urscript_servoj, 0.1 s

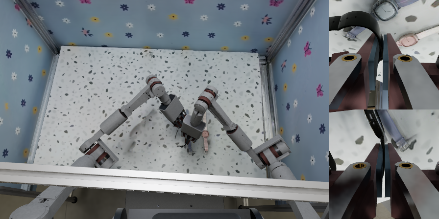R joints 144 -94 -130 -82 46 125 86, 363 -48 82, -13 7 -99, -49 -87 0, 2. L joints -125 -98 139 -81 -56 97 -116, 425 -45 81, -34 -46 -82, 81 -58 -1, 4. Camera 77 55 1212, 36 0 -93, -1 -100 0
servoj([2.5149, -1.6363, -2.2696, -1.4318, 0.8054, 2.1834, 1.5015]) # right
rq_move(249) # right
servoj([-2.1850, -1.7105, 2.4179, -1.4127, -0.9690, 1.6854, -2.0210]) # left
rq_move(241) # left

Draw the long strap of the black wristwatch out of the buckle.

servoj([2.5455, -1.6336, -2.3069, -1.4144, 0.8342, 2.1915, 1.2805]) # right
rq_move(255) # right
servoj([-2.2217, -1.7134, 2.4359, -1.3601, -1.0095, 1.6810, -1.9666]) # left
rq_move(255) # left
